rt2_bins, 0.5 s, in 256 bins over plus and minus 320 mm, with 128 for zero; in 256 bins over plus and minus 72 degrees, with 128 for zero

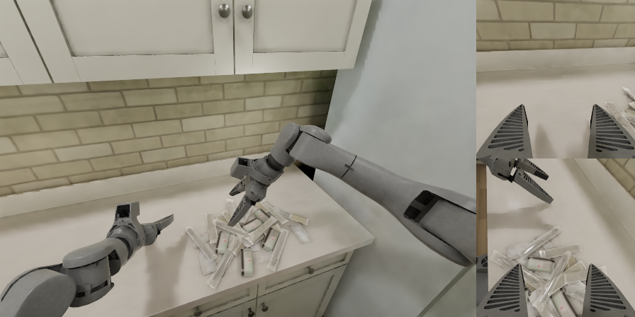R 551 52 156, 12 52 -84, 99 0 14, 119. L 526 328 120, 83 10 -55, 15 -99 4, 119. Base. Camera 54 22 651, 86 1 -51, 1 -100 -1

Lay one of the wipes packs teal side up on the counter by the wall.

0 114 148 124 106 109 173 2 128 128 128 128 128 128 3 128 128 128
